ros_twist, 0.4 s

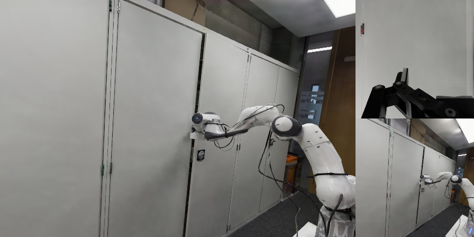R 836 10 447, 58 -72 -37, 78 63 0, 88. Camera -136 966 665, 80 -59 -10, -58 -81 9

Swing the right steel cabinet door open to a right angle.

twist: {linear: {x: -0.125, y: -0.017, z: -0.001}, angular: {x: 0.00, y: 0.01, z: 0.00}}
gripper: {position: 0.088}
